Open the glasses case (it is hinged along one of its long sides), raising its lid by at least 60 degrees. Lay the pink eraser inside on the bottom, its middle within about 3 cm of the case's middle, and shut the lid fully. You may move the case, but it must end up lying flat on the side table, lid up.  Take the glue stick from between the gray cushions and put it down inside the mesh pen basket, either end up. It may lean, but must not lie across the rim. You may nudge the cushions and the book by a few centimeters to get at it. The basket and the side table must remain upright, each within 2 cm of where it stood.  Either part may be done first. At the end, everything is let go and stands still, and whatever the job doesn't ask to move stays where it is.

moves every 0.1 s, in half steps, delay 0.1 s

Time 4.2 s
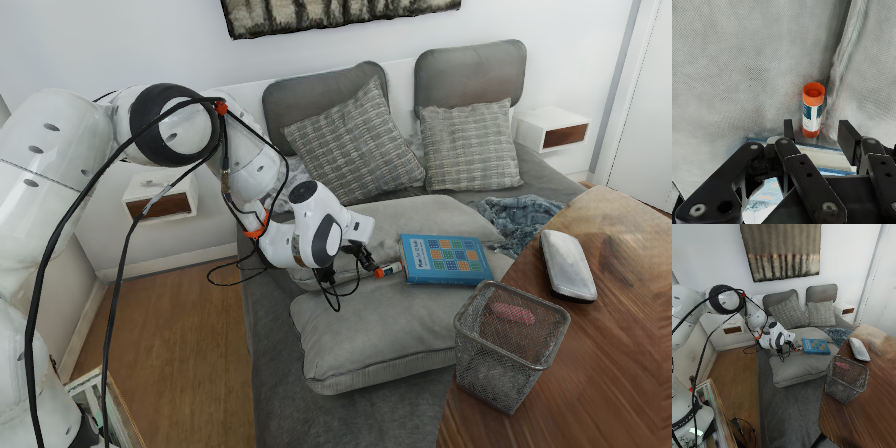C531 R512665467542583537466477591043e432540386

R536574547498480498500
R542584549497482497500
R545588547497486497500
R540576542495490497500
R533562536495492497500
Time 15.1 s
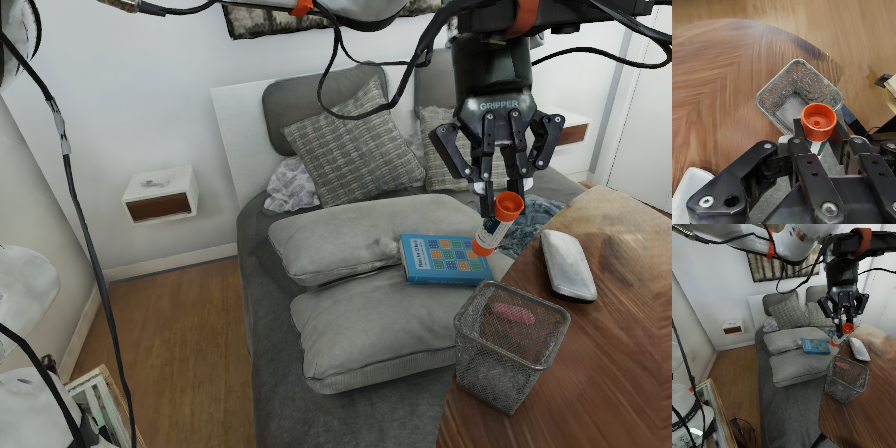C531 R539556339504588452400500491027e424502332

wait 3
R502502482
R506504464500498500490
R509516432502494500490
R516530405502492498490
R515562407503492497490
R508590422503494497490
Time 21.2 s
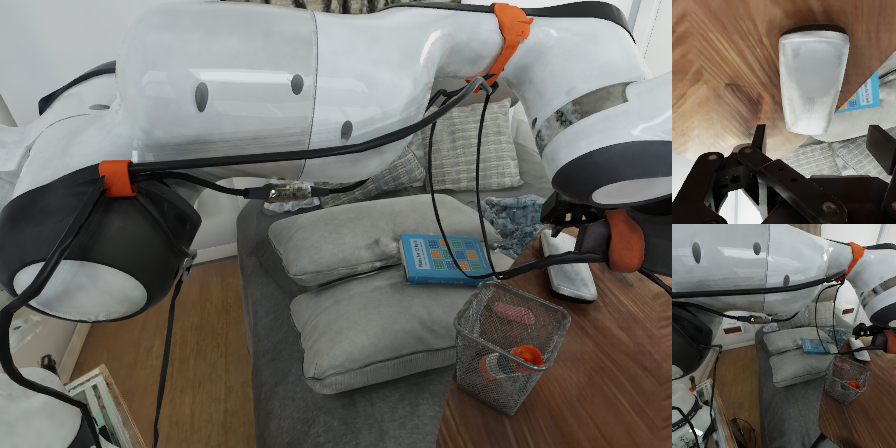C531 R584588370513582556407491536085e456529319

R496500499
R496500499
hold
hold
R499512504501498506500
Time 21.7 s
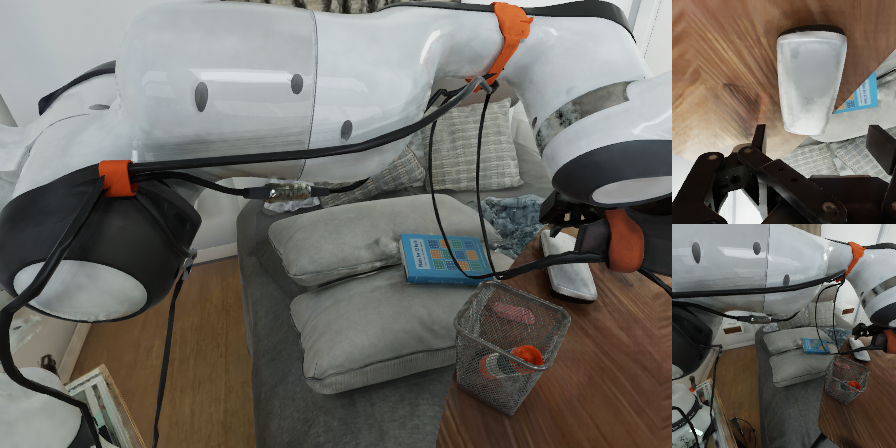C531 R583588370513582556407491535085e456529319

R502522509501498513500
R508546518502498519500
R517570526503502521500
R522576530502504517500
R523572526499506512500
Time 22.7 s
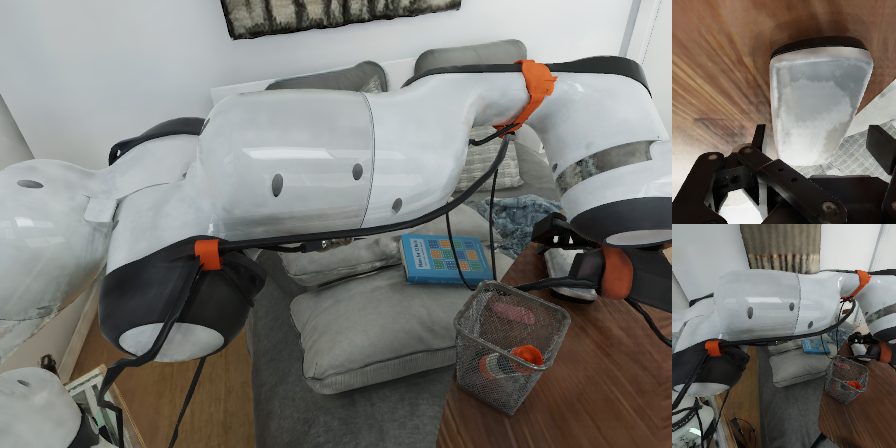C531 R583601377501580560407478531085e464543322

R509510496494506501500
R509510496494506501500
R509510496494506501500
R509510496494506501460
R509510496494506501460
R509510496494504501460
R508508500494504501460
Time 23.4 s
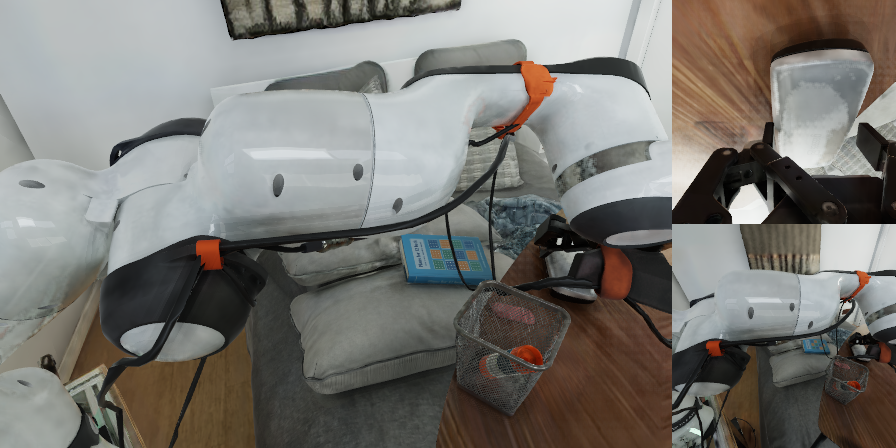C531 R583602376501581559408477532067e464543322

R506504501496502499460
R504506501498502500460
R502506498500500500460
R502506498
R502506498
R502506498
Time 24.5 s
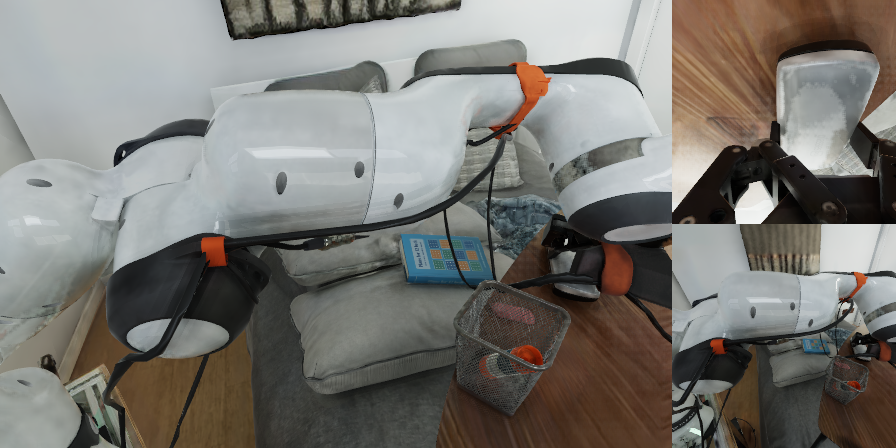C531 R587602377506582557408482536062e463542323

R463472492477516450490
R440470484472520451490
R420480482469526456490
R409494475466530459490
R414498472464536461490
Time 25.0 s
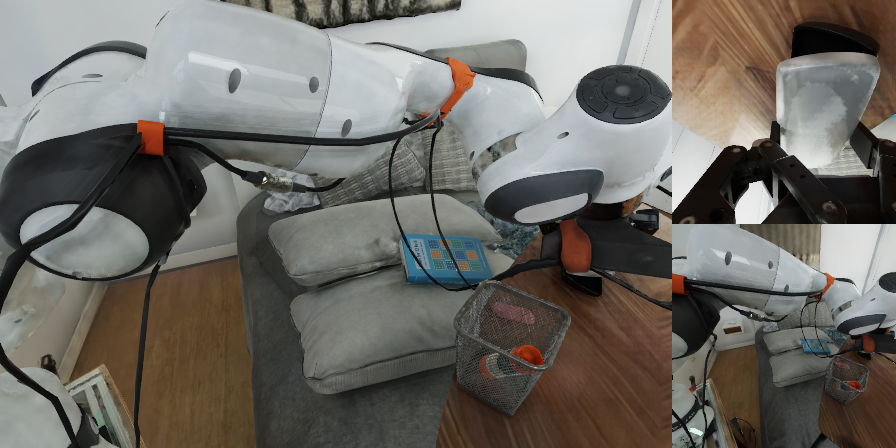C531 R592596379542579545414518549062e452524326

R422492474463540463490
R429488478466540468490
R437482481477532476490
R445486481482528479490
R454484477488524483490
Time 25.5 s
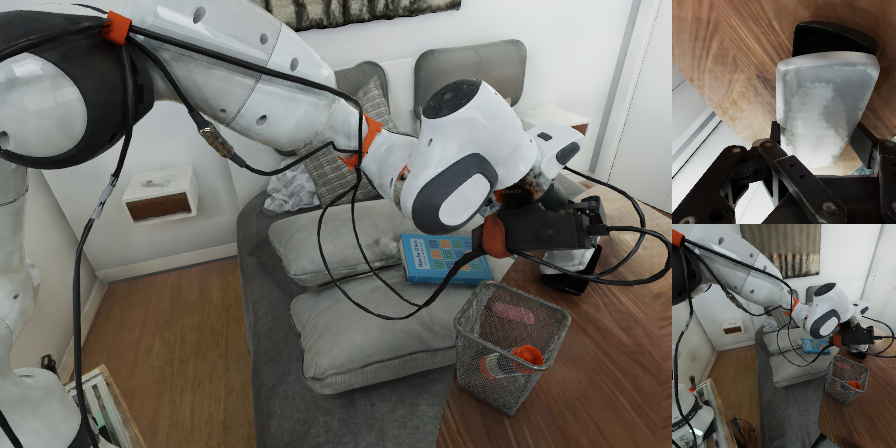C531 R586596380567573515434548558062e440514341

R461492475485526484490
R466490480487524487490
R469498483483526484490
R476500486487522485490
R482506488480528481490
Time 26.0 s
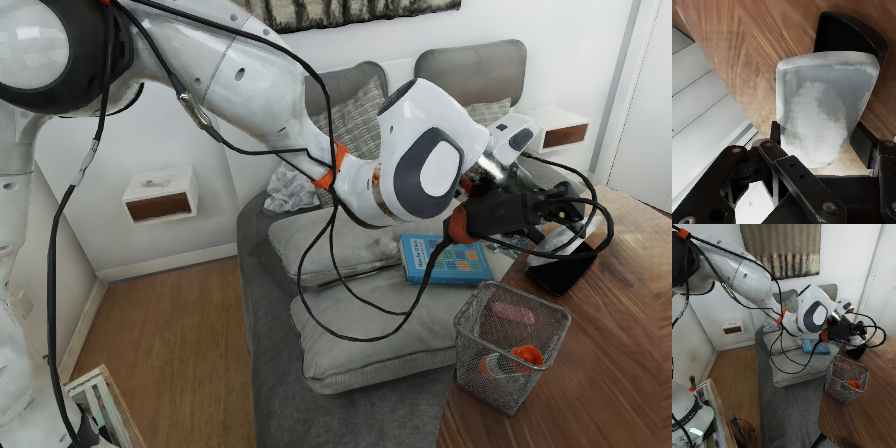C531 R582592379576565496449562560062e431513358

R487510487472536477490
R489512485465542475490
R491514486457544474490
R500512484452542475490
R507510477450542474490
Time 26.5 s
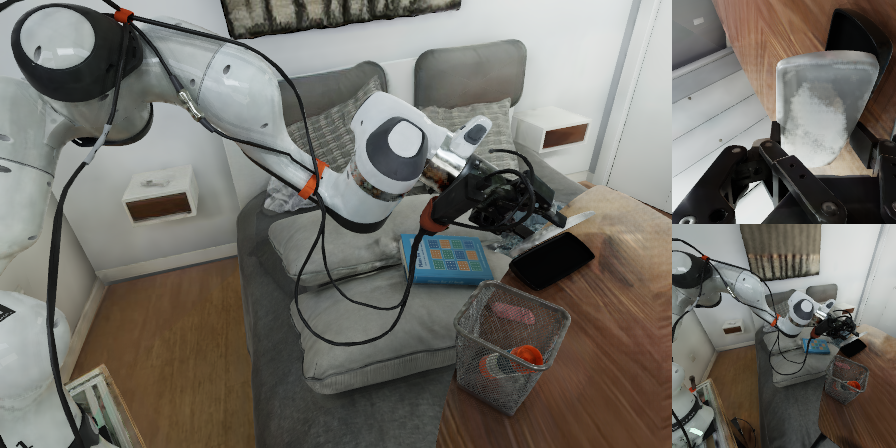C531 R578592383581551470470579554062e420525382

R511512468456536478490
R515512462461530481490
R514512456470524487490
R512510449478520491490
R508510446487518495490
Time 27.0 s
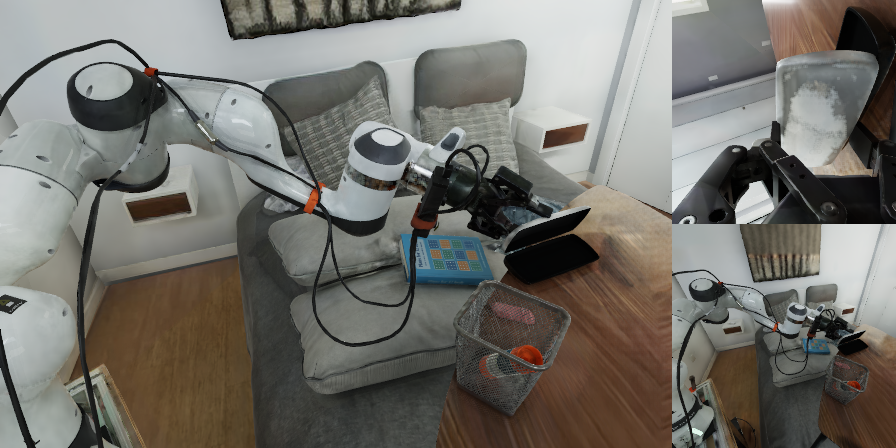C531 R578592387581529449488593534062e415545397

R507510444490516498490
R502510445496516501490
R500510445499514504490
R500512445501514504490
R500512445503512505490
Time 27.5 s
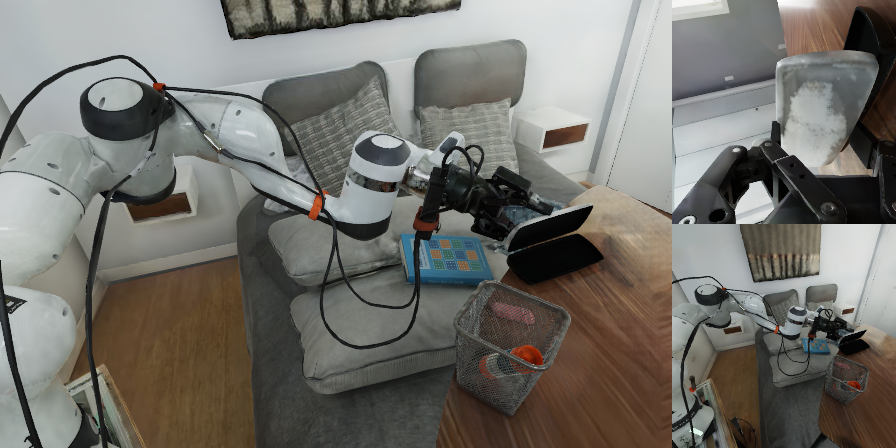C531 R579592387580523445492596528062e416550399

R501514451503510505490
R500516463503508505490
R497516479503504505490
R493514494503502505490
R491510504
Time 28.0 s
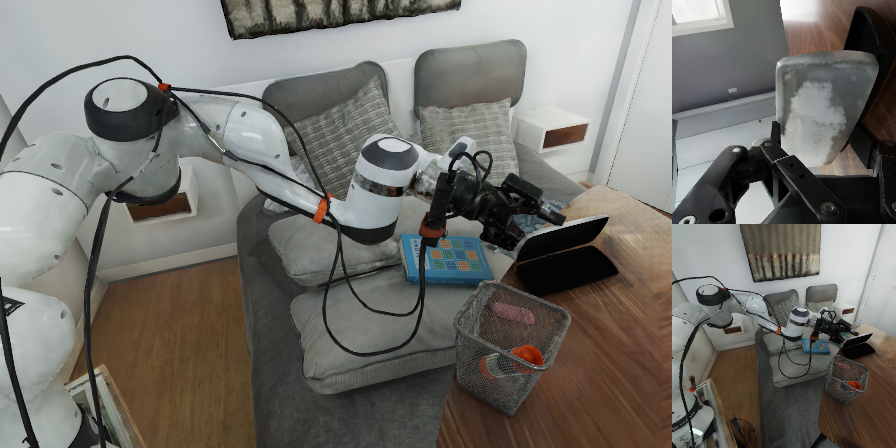C531 R580592380577523441493596528062e418550398

R492506506
R493502503
R496500501
R496500501
hold
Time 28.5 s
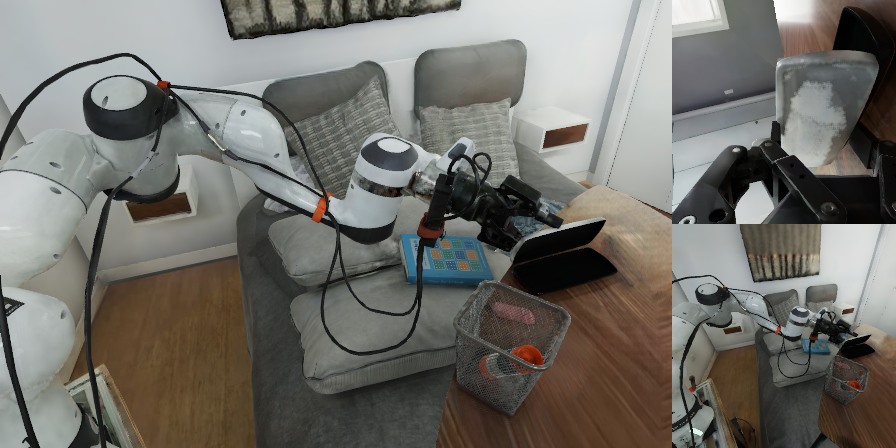C531 R579594380577525441492595530062e418549398

hold
hold
hold
hold
hold
hold
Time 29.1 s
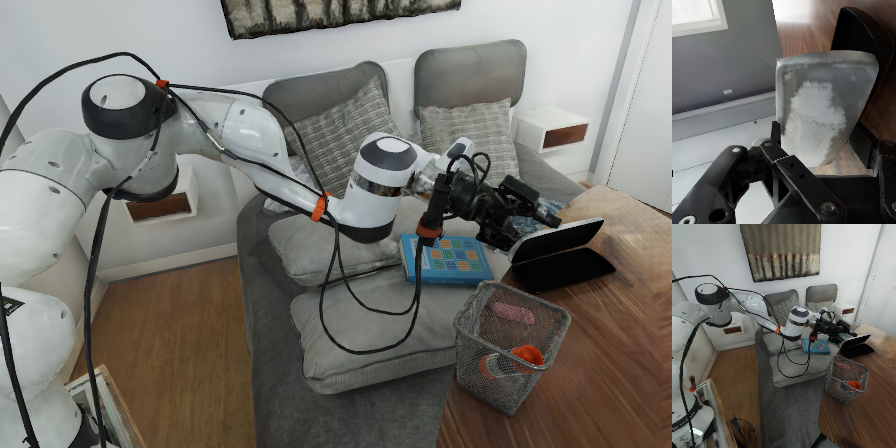C531 R579594381577525441492595530062e417549398

hold
R500498498500500498515
R500498498500500498515
R500498498500500498515
R500498498500500498509
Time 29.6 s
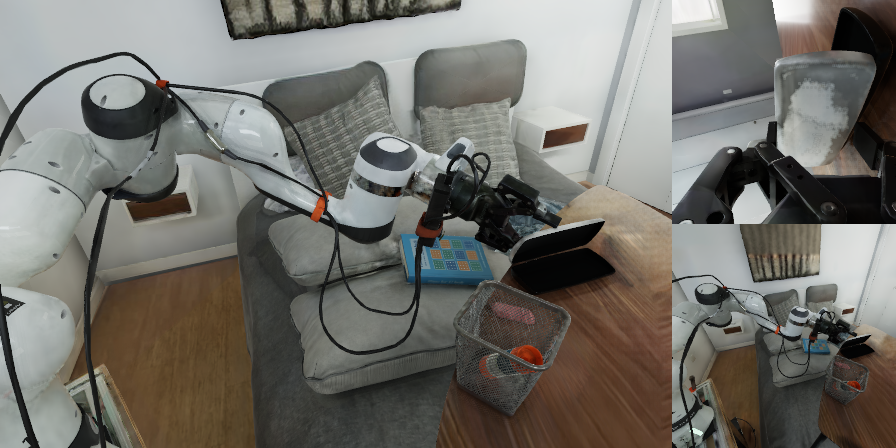C531 R579594380577525441491595530072e417549398

R502496500
R503496503
R503496503
R503498503
hold
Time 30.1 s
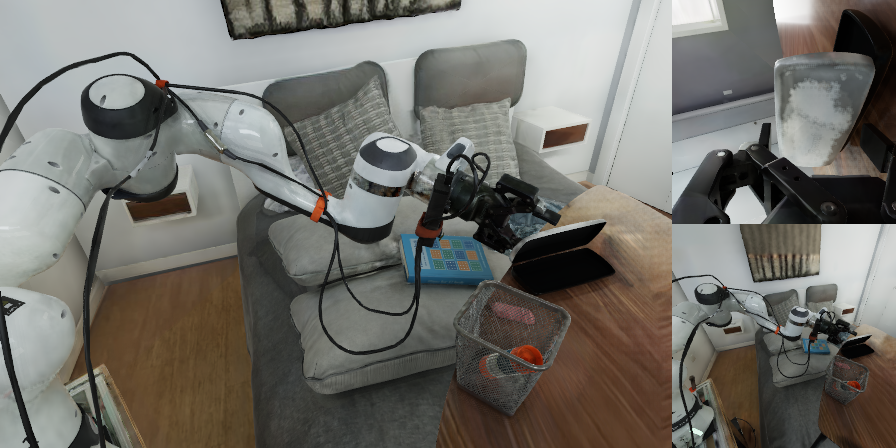C531 R579594380577525441492595530077e417549398

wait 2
R489494512
R477490521
R454476532503498503500
R436468537506496508500
R422460517517492526500
R415458493527486543500
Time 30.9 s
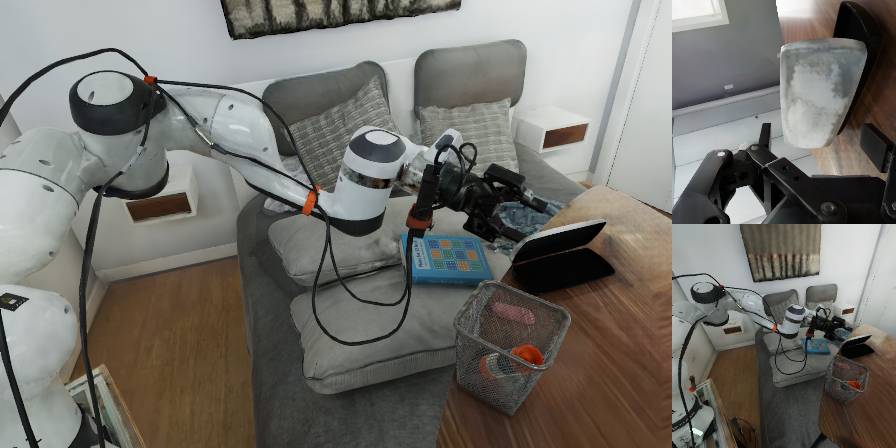C531 R574590386578525443492595530077e413545398

R421468459539478562500
R430480439549472575500
R440502429557466583500
R447510435565462585500
R456506443570460582500
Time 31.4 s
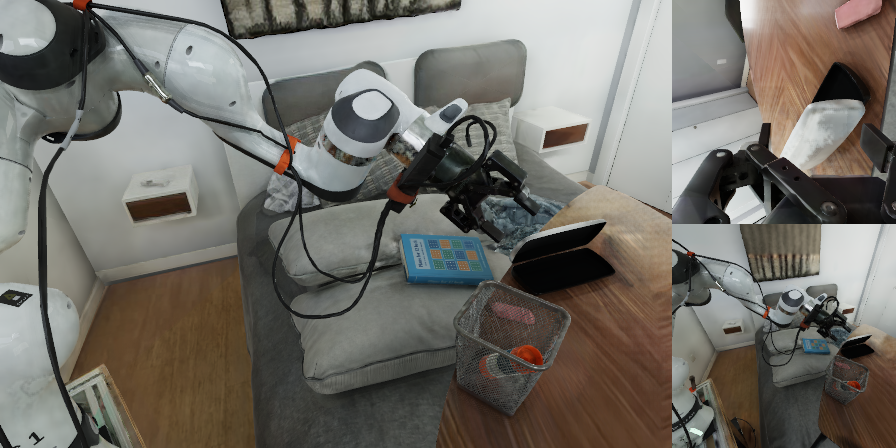C531 R563587375567559455458580542077e410519380

R462488444571460576500
R462486444566460571500
R466496443559460567500
R474514451546464560500
R485528458537468554500
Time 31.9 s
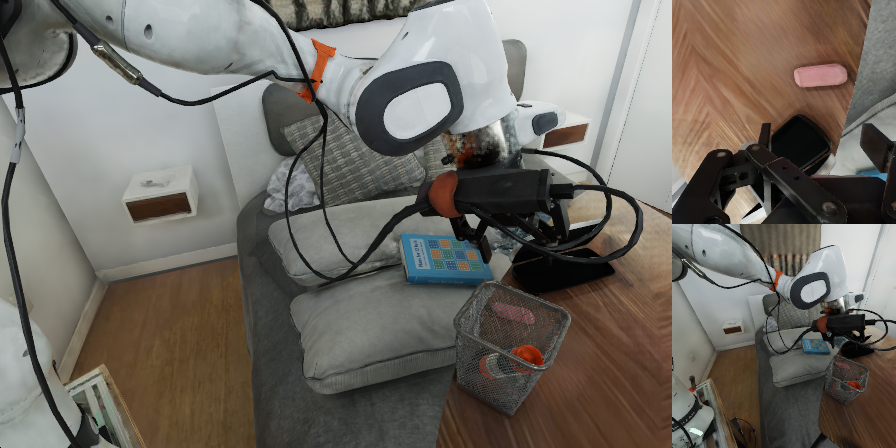C531 R556590360532595499421528554077e420503347

R498532473524476538500
R510532482516482528500
R516526493507488516500
R518518500500492508500
R516510502499494504500
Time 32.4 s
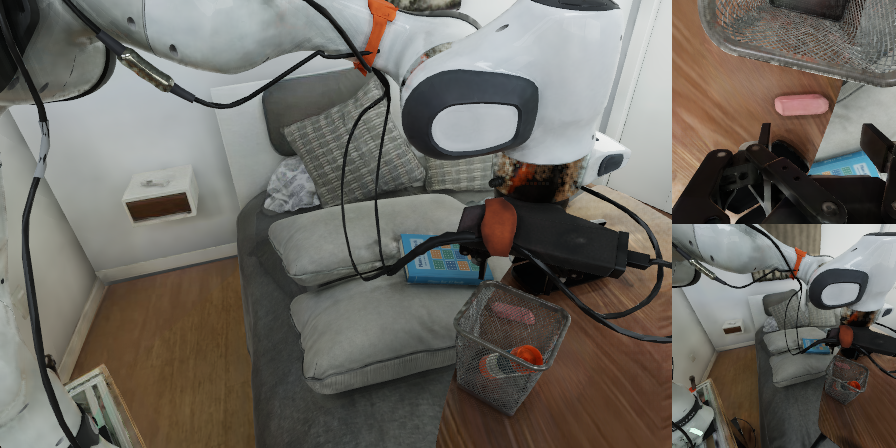C531 R553593354510598518411501547077e428506343

R514506501
R511504496
R510502492
R510504492
R507504495
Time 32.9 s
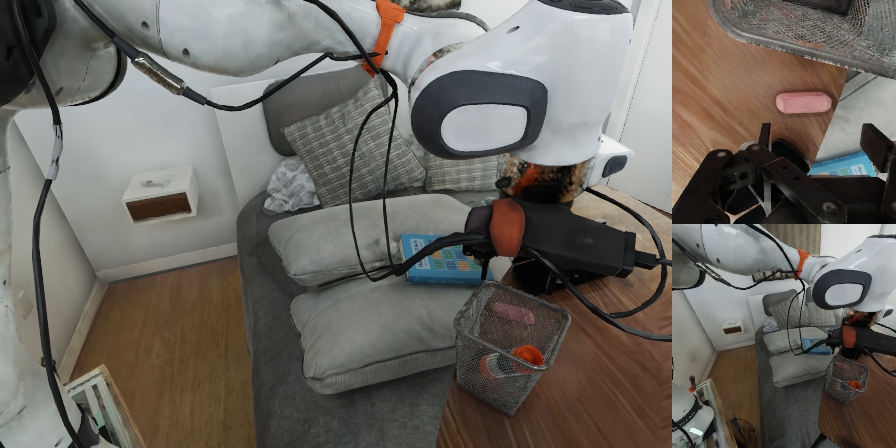C531 R554594355509598518411500545077e430507344

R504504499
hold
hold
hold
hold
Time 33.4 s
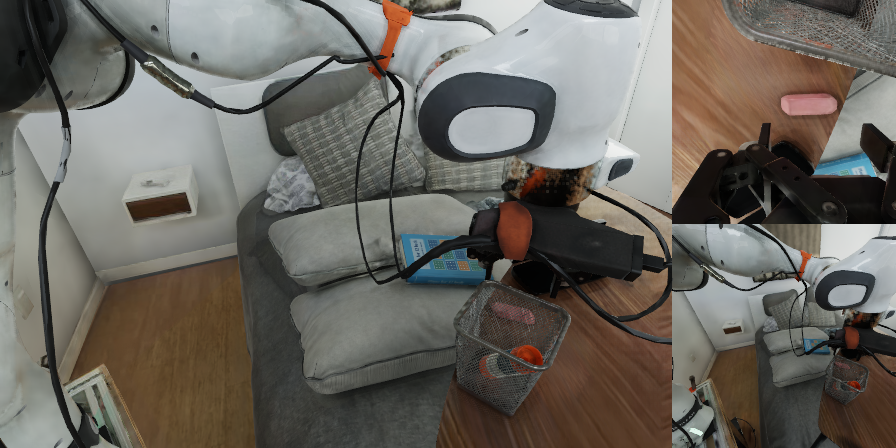C531 R555595354509598518410500544077e432508345

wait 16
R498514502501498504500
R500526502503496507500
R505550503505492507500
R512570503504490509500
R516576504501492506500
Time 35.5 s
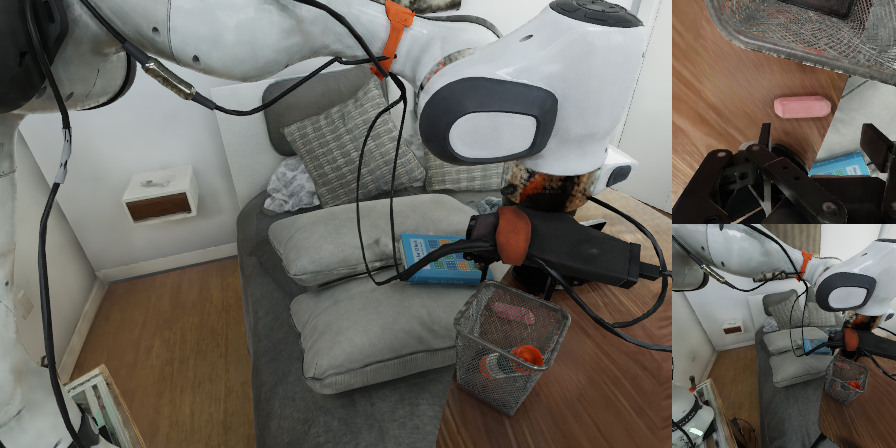C531 R553597355505598520410496543077e432509345

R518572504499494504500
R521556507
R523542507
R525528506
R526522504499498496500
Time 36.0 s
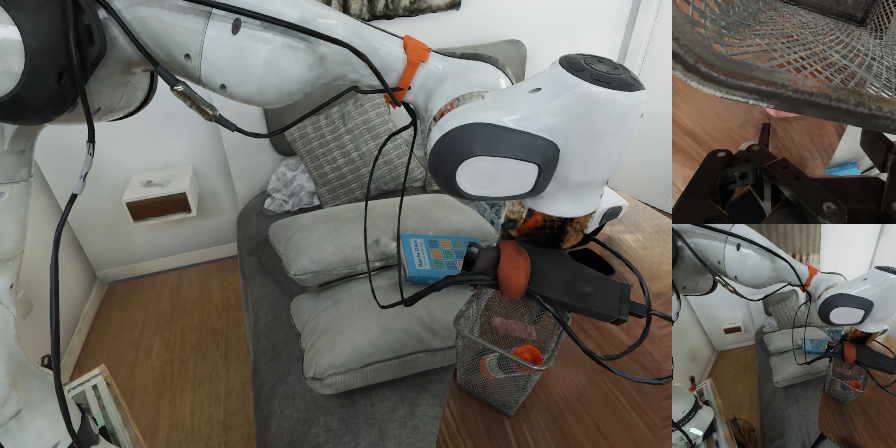C531 R552607356500598521409491541077e436512346

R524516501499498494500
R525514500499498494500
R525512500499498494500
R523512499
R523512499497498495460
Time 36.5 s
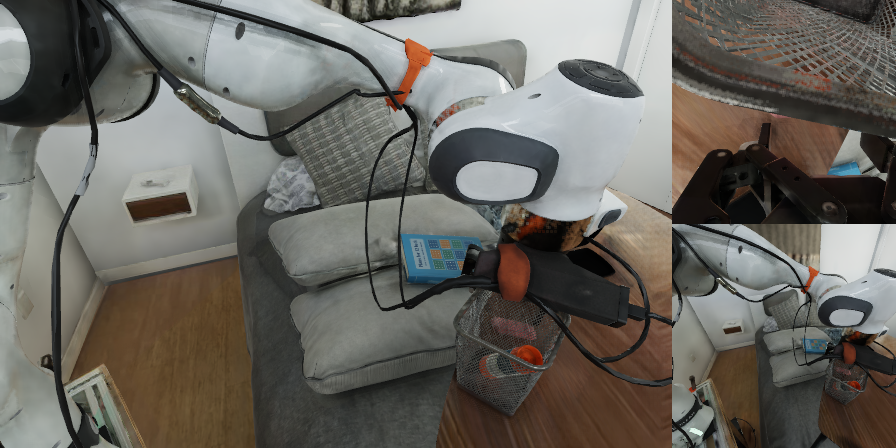C531 R553608356500598521409491541077e437512346

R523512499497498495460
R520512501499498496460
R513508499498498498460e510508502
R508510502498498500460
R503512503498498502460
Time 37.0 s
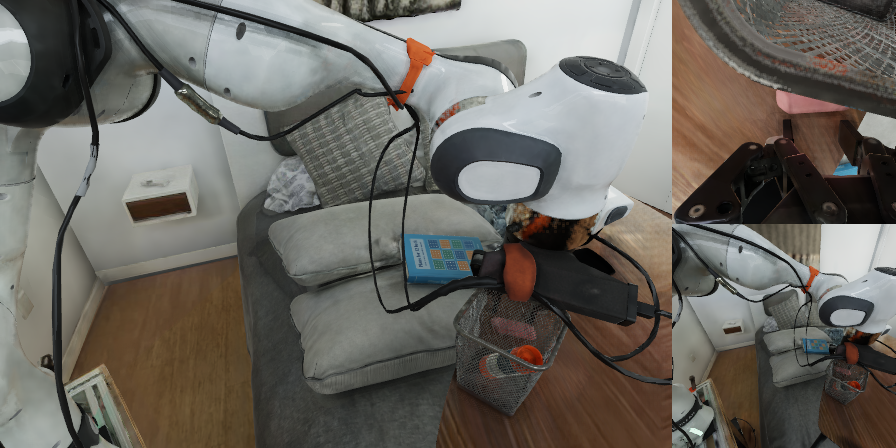C531 R555607355503598521409494541039e437512346

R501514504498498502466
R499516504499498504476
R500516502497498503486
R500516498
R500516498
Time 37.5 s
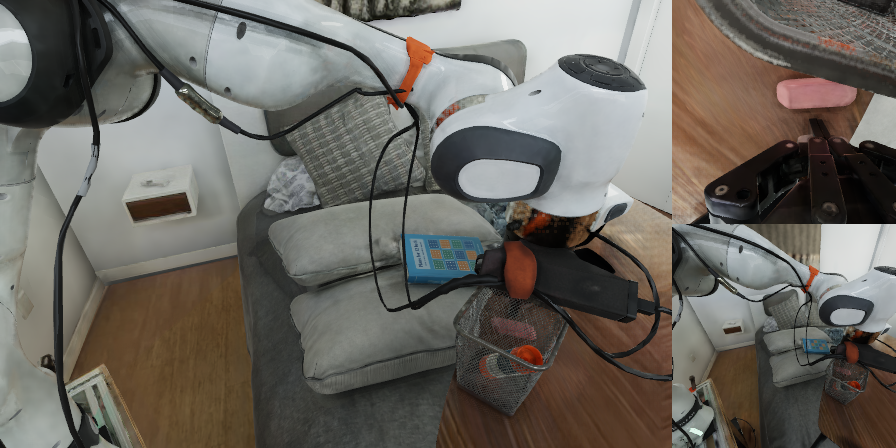C531 R556607356504598521409495540000e437512346

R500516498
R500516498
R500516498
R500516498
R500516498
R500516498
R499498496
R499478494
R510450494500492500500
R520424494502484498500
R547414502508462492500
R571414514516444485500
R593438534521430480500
